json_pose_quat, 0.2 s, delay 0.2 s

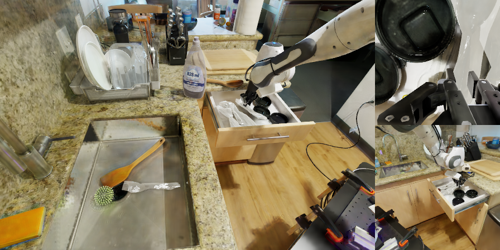R 717 -140 77, 12 -2 -99, 19 98 1, 22. Camera 262 617 680, 58 -44 -68, -59 -81 2
{"arm": {"position": [0.717, -0.140, 0.077], "rotation": [0.060, 0.097, 0.993, -0.003], "gripper": 0.022}}

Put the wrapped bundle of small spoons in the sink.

{"arm": {"position": [0.707, -0.139, 0.096], "rotation": [0.049, 0.097, 0.994, -0.006], "gripper": 0.000}}
